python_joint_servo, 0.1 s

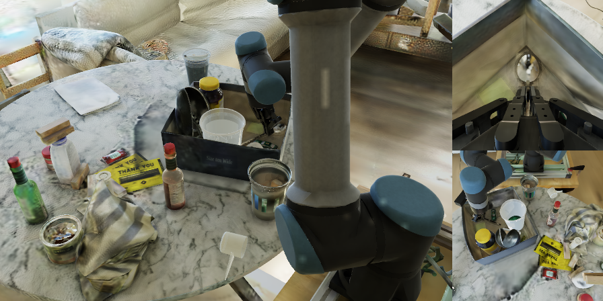R joints -221 -67 120 -149 -104 69, 443 -282 30, -10 -24 -97, -94 34 1, 5. Camera -57 548 715, 49 -61 -62, -79 -62 0
arm.servo_j([-3.849, -1.164, 2.102, -2.592, -1.817, 1.202])
arm.gripper.move(0.005)

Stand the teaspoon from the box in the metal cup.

arm.servo_j([-3.849, -1.207, 2.092, -2.549, -1.818, 1.202])
arm.gripper.move(0.000)
